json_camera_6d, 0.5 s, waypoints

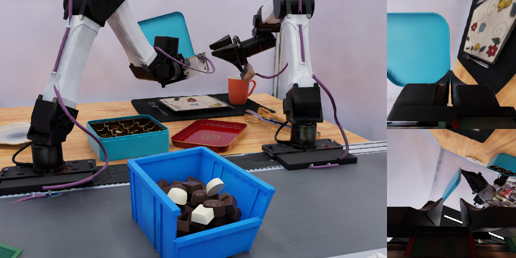R 72 -262 1339, -93 34 13, 11 59 -80, 48. L -91 -182 1307, 11 -15 98, 27 96 11, 2. Camera 354, 0 -96 -29
{"right": {"position": [0.072, -0.262, 1.339], "rotation": [0.349, 0.727, 0.591, 0.112, 0.593, -0.797], "gripper": 0.048}, "left": {"position": [-0.091, -0.182, 1.307], "rotation": [0.956, -0.256, -0.145, 0.273, 0.956, 0.111], "gripper": 0.002}}

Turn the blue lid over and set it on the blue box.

{"right": {"position": [0.063, -0.275, 1.334], "rotation": [0.245, 0.799, 0.549, 0.104, 0.541, -0.834], "gripper": 0.048}, "left": {"position": [-0.081, -0.222, 1.308], "rotation": [0.944, -0.273, -0.186, 0.316, 0.912, 0.262], "gripper": 0.000}}
